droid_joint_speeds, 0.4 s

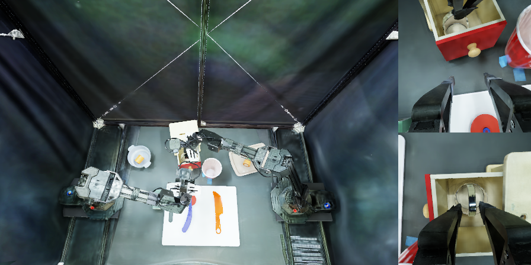R joints -27 33 -21 16 60 -43, 209 64 99, -7 37 -93, 98 19 0, 20. L joints -9 18 12 47 72 -116, 86 59 103, 70 -4 -71, -7 -100 0, 39. Camera -165 8 1134, 44 -1 -90, 2 -100 2

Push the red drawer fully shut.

[-0.02, -0.13, -0.09, -0.02, 0.23, 0.05, 0.67, 0.00, 0.00, 0.00, 0.00, 0.00, 0.00, 0.35]
